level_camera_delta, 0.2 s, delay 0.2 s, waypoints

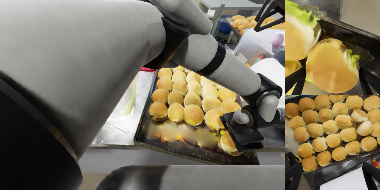R 356 153 457, -36 91 21, 50 0 86, 89. L 316 451 230, 25 97 3, 8 1 -100, 78. Base. Camera 500, 0 71 70, 100 0 0

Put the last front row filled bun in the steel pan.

R499499500500501500500 L502506498500500500491 B500500500
